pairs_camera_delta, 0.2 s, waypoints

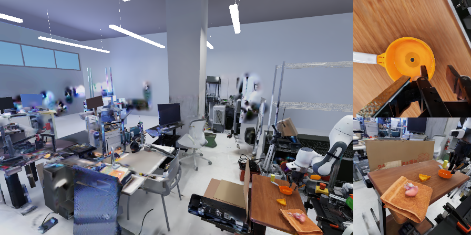R 915 551 1289, -7 94 33, 56 31 -77, 31. Camera 888, 0 -98 -22

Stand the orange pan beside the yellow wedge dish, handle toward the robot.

position x=-1 y=+17 z=+8 rotation rx=+0.5 ry=-0.6 rz=+1.1 grip=+1
